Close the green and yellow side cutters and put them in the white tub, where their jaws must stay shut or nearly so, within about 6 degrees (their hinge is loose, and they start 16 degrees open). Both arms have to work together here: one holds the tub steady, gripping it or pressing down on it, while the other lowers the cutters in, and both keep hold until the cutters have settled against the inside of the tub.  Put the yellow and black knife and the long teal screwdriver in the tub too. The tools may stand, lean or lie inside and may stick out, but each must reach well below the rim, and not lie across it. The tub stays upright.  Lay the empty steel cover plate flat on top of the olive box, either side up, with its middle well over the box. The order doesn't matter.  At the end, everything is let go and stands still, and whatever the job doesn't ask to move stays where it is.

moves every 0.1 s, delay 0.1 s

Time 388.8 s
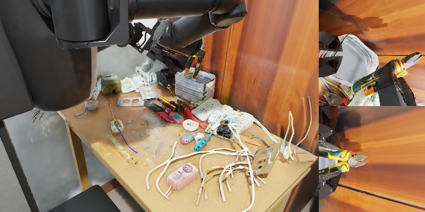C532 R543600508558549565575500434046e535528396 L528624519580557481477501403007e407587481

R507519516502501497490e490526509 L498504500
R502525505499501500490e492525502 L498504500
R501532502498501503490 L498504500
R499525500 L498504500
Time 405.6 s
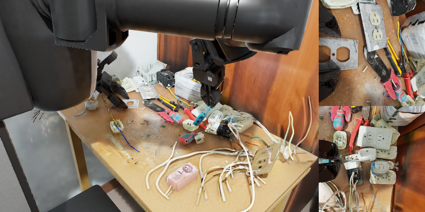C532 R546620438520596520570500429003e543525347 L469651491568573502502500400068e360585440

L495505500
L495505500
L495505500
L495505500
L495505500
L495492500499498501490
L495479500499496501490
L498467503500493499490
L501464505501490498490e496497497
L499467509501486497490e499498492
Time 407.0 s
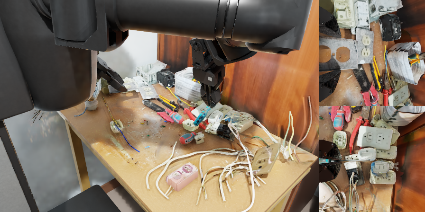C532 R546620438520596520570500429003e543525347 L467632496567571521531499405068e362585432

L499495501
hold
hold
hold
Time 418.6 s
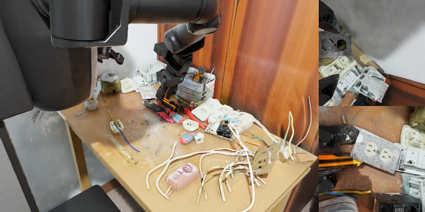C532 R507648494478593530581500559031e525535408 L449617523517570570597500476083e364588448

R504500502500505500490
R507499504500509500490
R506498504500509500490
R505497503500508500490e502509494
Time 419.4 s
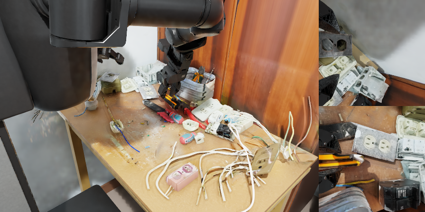C532 R510642494482593533588500547031e529535404 L449617523517570570597500476083e364588448

R502456500506505503490
R503451499507508503490
R502457500506506503490
R500466501505504502490
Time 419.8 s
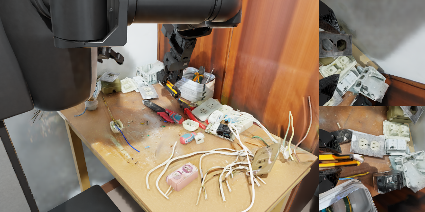C532 R511626493482589542592500539031e535529396 L449617523517570570597500476083e364588448

R499482500503503501490
R499493501
R499498501
hold
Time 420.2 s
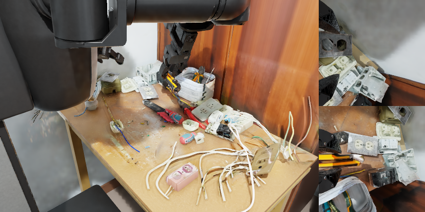C532 R511619494483587545593500536031e538527391 L449617523517570570597500476083e364588448

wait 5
R502495502503504500490
R504491504506508500490
R505487506509511501490
R505485507511513501490
R505484506512515501490
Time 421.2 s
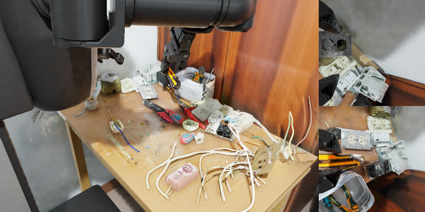C532 R514615496490582556597496524031e539529386 L449617523517570570597500476083e364588448

R504485506511514501490
R504485506511514501490
R505484507512514501490
R504485505511514501490
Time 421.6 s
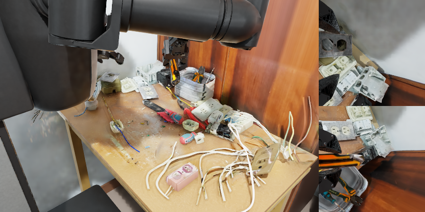C532 R517608499503571570600494501031e541535378 L449617523517570570597500476083e364588448

R504486505511514501490
R504485506512514501490
R506486506511514501490
R507489509511514500490
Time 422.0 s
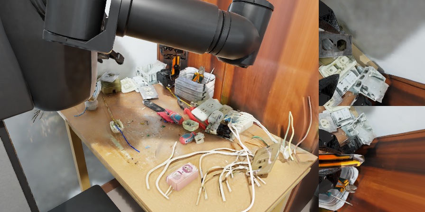C532 R521600502521557579597497476031e539543374 L449617523517570570597500476083e364588448

R509489514512514499490
R510495518511513498490
R515497521511514496490
R518500524511514495490
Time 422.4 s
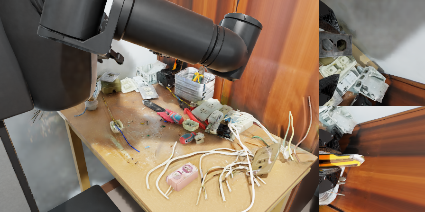C532 R526596508538543582591498459031e535551377 L449617523517570570597500476083e364588448

R519503526511513495490
R520507526510513494490
R520509526510513494490
R513522519505510497490
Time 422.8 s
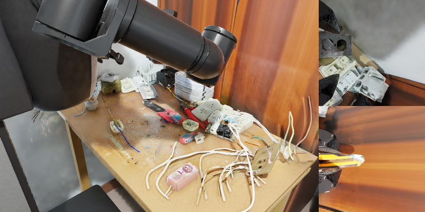C532 R536596521559523578580500440031e525560388 L449617523517570570597500476083e364588448

R509535510501507500490
R505527505500504500490
R501528501498502501490
R499532501497500502490
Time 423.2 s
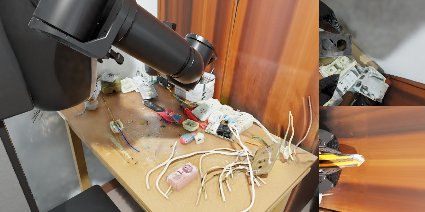C532 R539606523564523574576500435031e517566395 L449617523517570570597500476083e364588448

R499525499
R499519499
R498518501499500501490
R498523500
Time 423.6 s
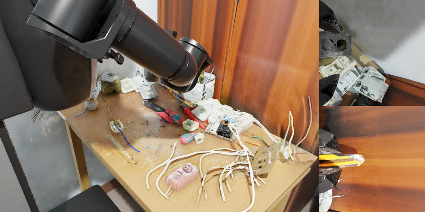C532 R539615523563526573576500434031e513568396 L449617523517570570597500476083e364588448

R499521499
R498513499499500500514
R498505500499500500509
R498500501500500500508
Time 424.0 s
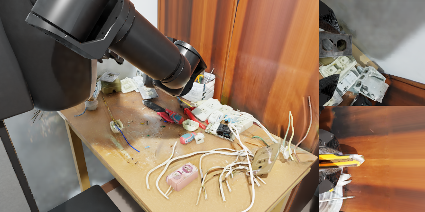C532 R539621523563527572575500434035e510570397 L449617523517570570597500476083e364588448

hold
hold
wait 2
R493493491
R486486483
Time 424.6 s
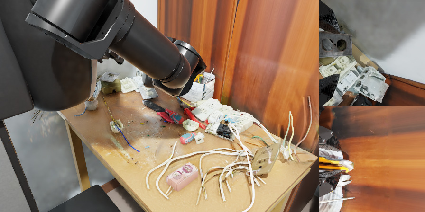C532 R538620522564528572575500434040e512570395 L449617523517570570597500476083e364588448

R482481477499499501540
R481479474498498502540
R481475469497498503532
R481473464495498504515
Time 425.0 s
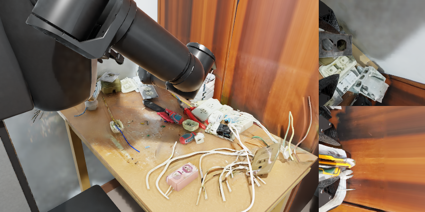C532 R532614512563531571575500434070e518568388 L449617523517570570597500476083e364588448

R484476470496498504500
R488480478498498503500
R494489489
R499495497
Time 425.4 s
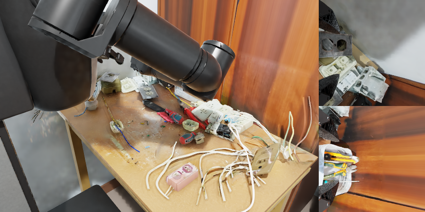C532 R526606502560537571577500436080e526564380 L449617523517570570597500476083e364588448

hold
hold
hold
hold
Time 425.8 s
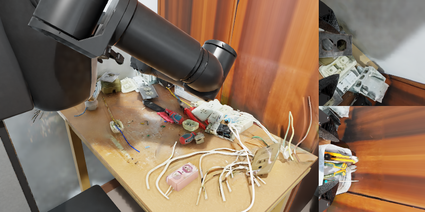C532 R526606501559537571577500436080e526564380 L449617523517570570597500476083e364588448

hold
hold
hold
hold
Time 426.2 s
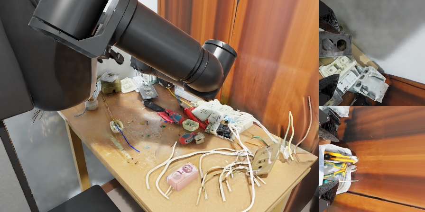C532 R526605501560537571577500436080e527564380 L449617523517570570597500476083e364588448

hold
hold
hold
hold
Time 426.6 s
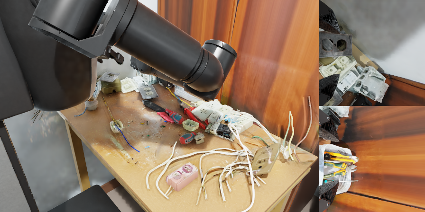C532 R526605501560537571577500436080e527564380 L449617523517570570597500476083e364588448

done
